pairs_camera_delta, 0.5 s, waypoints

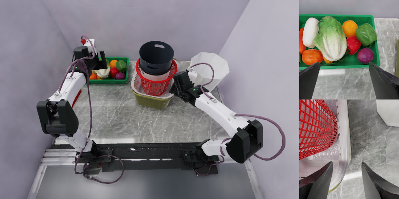R 166 -53 813, 8 -30 95, 92 39 4, 53. L -314 -229 839, 2 -57 82, 100 -1 -3, 89. Camera 864, 2 -51 -86

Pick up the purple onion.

R: position x=-16 y=+17 z=-79 rotation rx=-0.3 ry=-14.6 rz=-3.4 grip=+10 | L: position x=+39 y=-12 z=+68 rotation rx=-17.4 ry=+14.8 rz=-2.1
